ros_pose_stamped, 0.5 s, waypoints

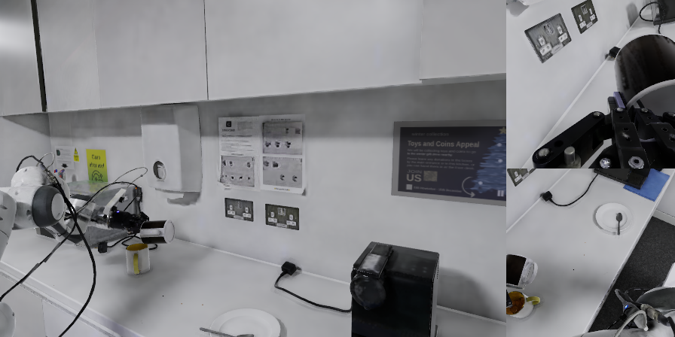R 688 285 170, 54 -83 -17, -82 -46 -33, 7. Camera -94 -778 562, 80 59 -13, 59 -81 -2
pose: {position: {x: 0.6879, y: 0.2847, z: 0.1705}, orientation: {x: 0.599, y: -0.475, z: 0.611, w: 0.206}}
gripper: {position: 0.0072}

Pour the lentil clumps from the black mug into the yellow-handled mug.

pose: {position: {x: 0.6887, y: 0.2760, z: 0.1707}, orientation: {x: 0.612, y: -0.518, z: 0.563, w: 0.198}}
gripper: {position: 0.0000}
